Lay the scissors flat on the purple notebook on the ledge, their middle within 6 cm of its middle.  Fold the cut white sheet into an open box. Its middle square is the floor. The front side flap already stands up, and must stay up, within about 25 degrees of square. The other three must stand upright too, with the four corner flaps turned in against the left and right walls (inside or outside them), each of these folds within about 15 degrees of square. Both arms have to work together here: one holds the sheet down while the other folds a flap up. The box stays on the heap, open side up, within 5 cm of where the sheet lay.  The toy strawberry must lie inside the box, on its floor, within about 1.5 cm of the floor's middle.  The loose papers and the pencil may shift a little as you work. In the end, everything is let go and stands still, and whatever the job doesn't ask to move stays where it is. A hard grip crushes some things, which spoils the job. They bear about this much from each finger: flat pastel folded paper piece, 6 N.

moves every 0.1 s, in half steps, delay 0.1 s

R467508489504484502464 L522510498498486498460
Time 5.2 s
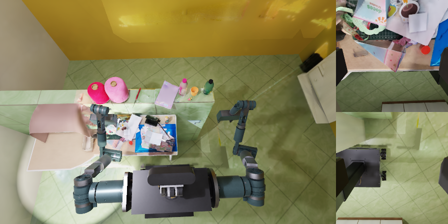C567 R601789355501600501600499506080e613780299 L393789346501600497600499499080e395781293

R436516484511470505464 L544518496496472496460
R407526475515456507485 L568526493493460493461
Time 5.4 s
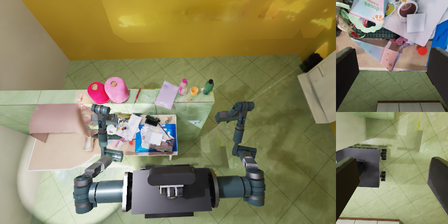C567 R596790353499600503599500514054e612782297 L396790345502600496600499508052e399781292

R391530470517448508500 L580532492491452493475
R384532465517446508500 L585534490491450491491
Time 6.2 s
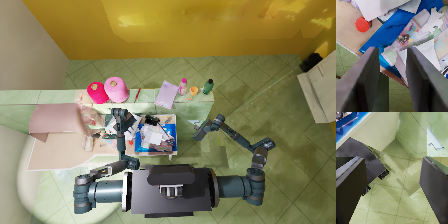C567 R547803337476595519559499581046e639768298 L432805340519597488564496577022e427785281

R382530467519446508500 L583536490491448493500e490524461
R387534471515458507500 L577538485493458495500
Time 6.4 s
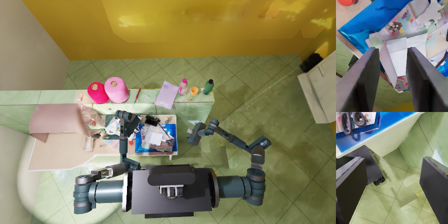C567 R535806333469593520541494591046e635770299 L442809339524596489547498588022e428787277

R399540476508472503500 L573538483496468496500
R402544483504484504500 L568538475496482500500e492518463
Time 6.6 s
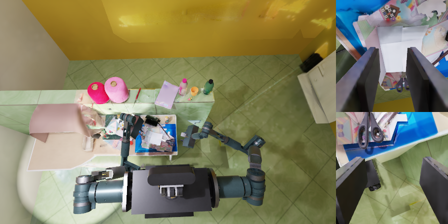C567 R524811330464591520528490595046e628773299 L450813338528596491533500594022e428789273

R408550489502494502500 L562536472500492502500e487518465
R423544491e438516504 L548532475
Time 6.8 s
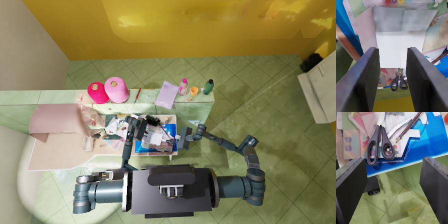C567 R514816328462591519524490596046e621776299 L458817335528596491527501596022e428790269

R439534494e450510503 L536526480500500504500
R468518503 L519512490e480508498
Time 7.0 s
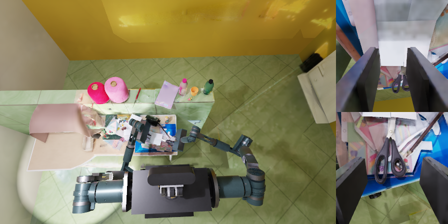C567 R506820326462591519523490597046e615778299 L463821332527596492526501596022e428792265

R490504505 L504500500e475506506
R499500508 L496500504
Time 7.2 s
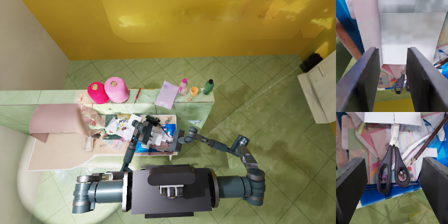C567 R503822326462591519523490597046e612779299 L465822330526596491526502596022e427792265

R499498508 L498498504
R501500508 L498498504
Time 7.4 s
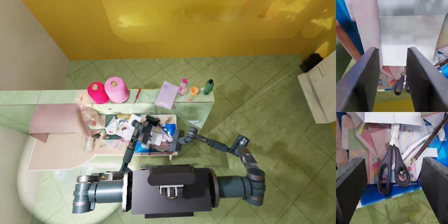C567 R503822326462591519523490597046e612779299 L465822331526596491526502596022e426792265

R501500506 L498498504
hold
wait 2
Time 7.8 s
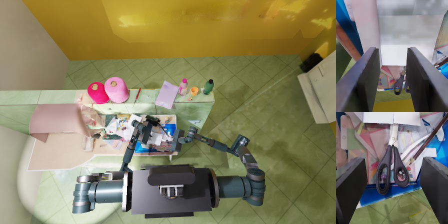C567 R503822326462591519523490597046e612779299 L465822331526596491526502596022e426792265

hold
R494510503 L504514500
R488520505 L510526499502502498500
R483530508 L510538497e455512494
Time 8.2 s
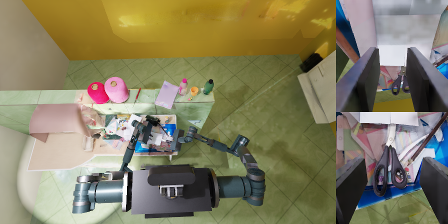C567 R503823327462590519524489597046e612779299 L465823332527596493526500596022e425793265

R481536510 L508546497e442514500
R483536508 L502550498
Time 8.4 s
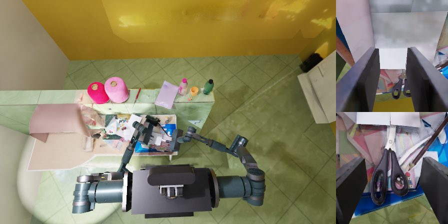C567 R501825328462590519524489597046e611779298 L467826332528596493527500596022e422794264

R483536508 L504550496502500500500
R484534506 L502542496e454508498
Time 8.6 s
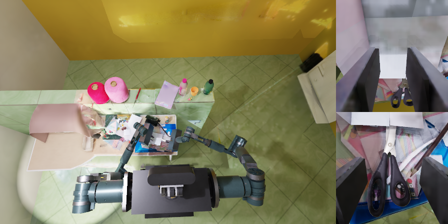C567 R499830329462590519524489597046e609780297 L467833332527596493527499596022e417795264

R486534505 L499538494e447504509
R490528503 L498528498
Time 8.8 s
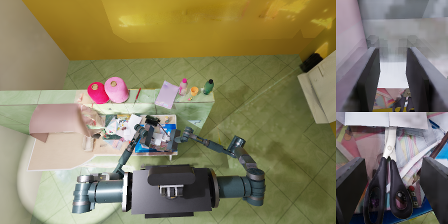C567 R497834330462590519524489597046e607781297 L468838331528596493527499596022e413796263

R494524503 L498520500
R496518500 L500512500e473498511
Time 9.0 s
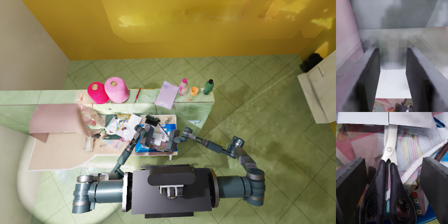C567 R496837331462590519524489597046e606782296 L467840331527596494527499596022e410796263

R498514500 L500508498e467498515
R500506498 L496506500
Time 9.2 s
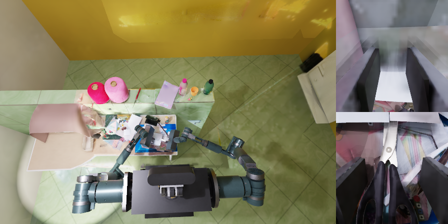C567 R496838331462590519524489597046e606782296 L468841331528596493527499596022e408796264

hold
hold
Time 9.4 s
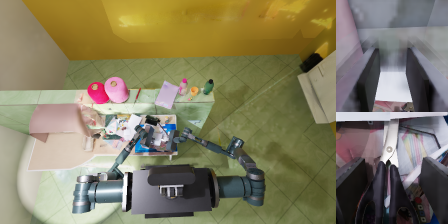C567 R496839331462591519524489597046e606782296 L467842331527596494527499596022e406796265

hold
hold
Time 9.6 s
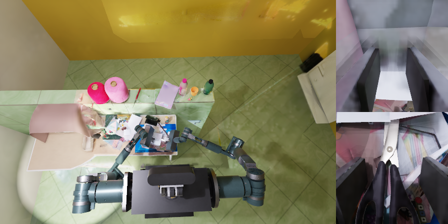C567 R496839331462591519524489597046e606782296 L467842331527596494527499596022e406796265

R500500500500500500460
R500500500500500500460 L500502500
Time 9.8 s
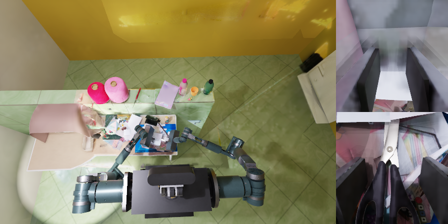C567 R496839331462591519524489597036e606782296 L467842331527596494527499596022e406796265

R502498500500500500474
R506498499500500500475 Le477496514
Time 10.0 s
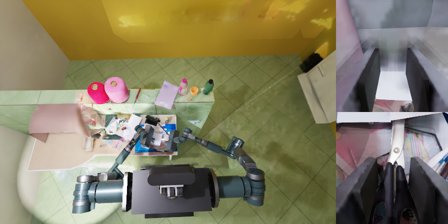C567 R496839331462591519524489597026e606782296 L467842331527596494527499596022e406796265

R520496494500500500475 Le473496517
R531494489 L496502500
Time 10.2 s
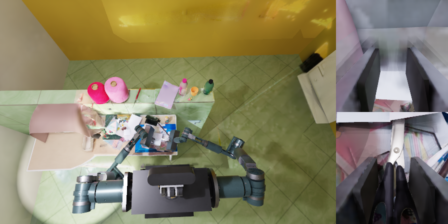C567 R497839331462590519523489597026e607782295 L468842331528596494527499596022e404795266

R543488488
R547484487
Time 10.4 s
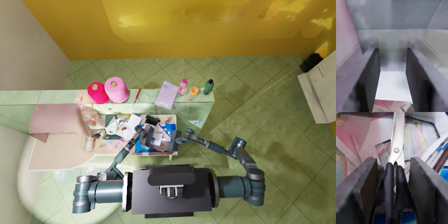C567 R500838329462590519523489597026e611782295 L467842331527596494527499596021e403795266

R551460491498508500490
R554436493494514501490 Le479496514
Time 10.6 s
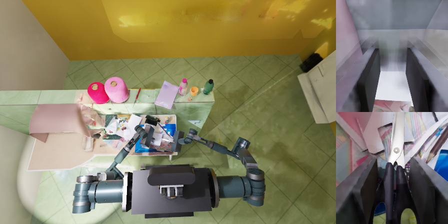C567 R506835327462591519524490596026e616781295 L467842331527596494527498596021e403795267

R552408497492518503490 Le479496514
R552390501490522503490
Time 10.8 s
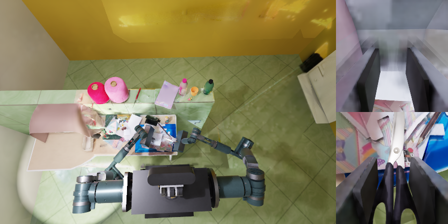C567 R510830326463591519528492596026e619780295 L468842331527596494527499596021e401795267

R540388516492526503490
R527392530494530503490
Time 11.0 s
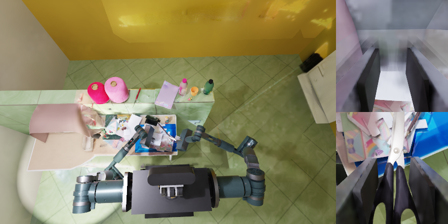C567 R517816327464592518539497592026e622777298 L467842331527596494527498596021e401795268

R501400550498538500490
R481406570500544498490
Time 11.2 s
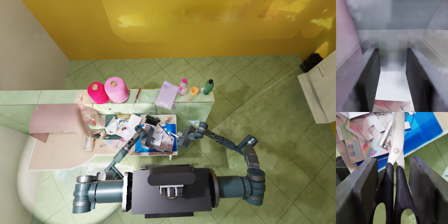C567 R519805331467592521551499586026e619774302 L467842331527596494527498596021e401795268

R467406577500546500490 Le489496509
R464408582500546498490 Le487496511
